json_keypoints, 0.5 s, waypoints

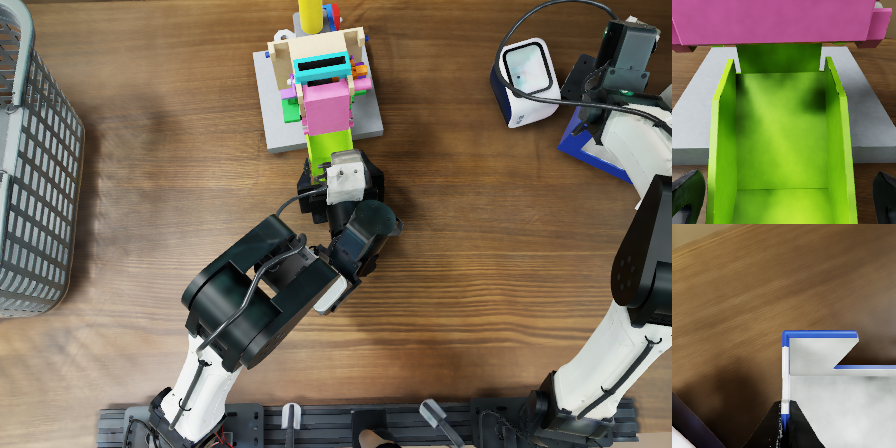R 520 -389 100, 62 -36 -70, -50 -87 0, 3. L 402 37 58, 96 13 -25, 14 -99 -1, 84. Camera 44 41 903, 29 0 -96, -2 -100 0
{"right": {"points": [445.7, -345.5, 183.8, 525.6, -378.9, 99.9, 514.0, -398.8, 100.0]}, "left": {"points": [286.9, 21.1, 88.7, 409.0, -14.3, 57.7, 394.8, 88.7, 58.9]}}

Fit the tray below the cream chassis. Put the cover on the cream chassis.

{"right": {"points": [445.7, -345.5, 183.9, 524.8, -380.1, 99.9, 514.8, -397.4, 100.0]}, "left": {"points": [281.2, 22.2, 96.8, 404.6, -11.8, 69.1, 388.2, 91.9, 67.8]}}
